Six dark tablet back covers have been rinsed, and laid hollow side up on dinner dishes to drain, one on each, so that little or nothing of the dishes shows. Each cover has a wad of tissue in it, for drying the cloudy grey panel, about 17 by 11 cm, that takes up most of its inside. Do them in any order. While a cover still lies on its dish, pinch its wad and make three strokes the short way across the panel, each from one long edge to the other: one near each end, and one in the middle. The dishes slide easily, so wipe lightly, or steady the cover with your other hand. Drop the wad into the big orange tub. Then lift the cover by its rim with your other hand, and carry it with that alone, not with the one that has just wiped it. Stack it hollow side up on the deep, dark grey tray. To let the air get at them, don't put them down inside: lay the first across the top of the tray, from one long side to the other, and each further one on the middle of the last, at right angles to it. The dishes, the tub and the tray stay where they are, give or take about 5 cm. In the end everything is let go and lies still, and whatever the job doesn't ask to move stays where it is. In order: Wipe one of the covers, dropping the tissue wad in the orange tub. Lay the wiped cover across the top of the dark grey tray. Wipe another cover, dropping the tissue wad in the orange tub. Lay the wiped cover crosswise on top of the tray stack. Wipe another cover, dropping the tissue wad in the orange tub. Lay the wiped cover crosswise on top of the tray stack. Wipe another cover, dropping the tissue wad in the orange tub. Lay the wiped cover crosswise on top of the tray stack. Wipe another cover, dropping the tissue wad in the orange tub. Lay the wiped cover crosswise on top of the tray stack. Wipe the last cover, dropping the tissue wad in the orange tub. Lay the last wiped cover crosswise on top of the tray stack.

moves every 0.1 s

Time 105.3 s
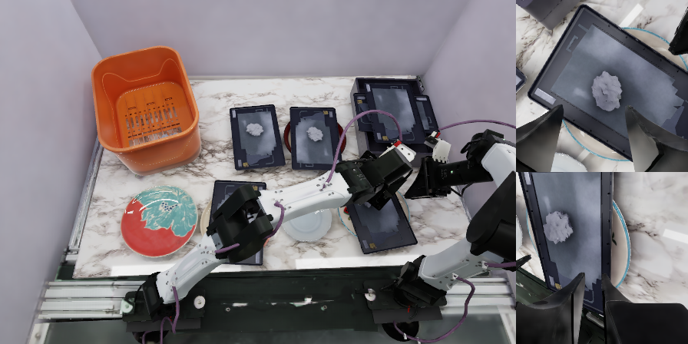C560 R609693345448583520585551512018 L582688346558569544564494424065

R495498498 L501502494
R496497500 L501503494
R497498501 L501503495
R497499500 L501502496
R498499500 L501502497
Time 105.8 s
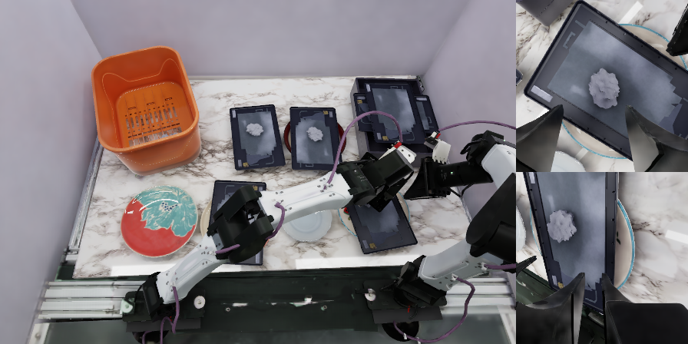C560 R608693345447582521585552512018 L582689345558569543565494424065

hold
hold
hold
hold
R500504500 L502502501
R500507500 L504506502
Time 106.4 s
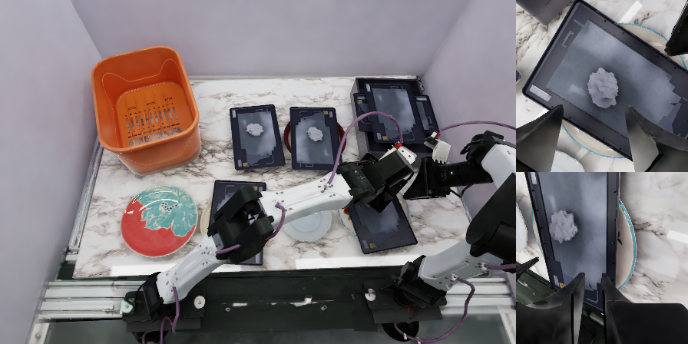C560 R608693345446582520584553511018 L582689345558570543565494424065

R500515500 L509513504
R501521501 L513519506
R502527504 L515523507
R504530506 L515524507
R505529508 L512519506
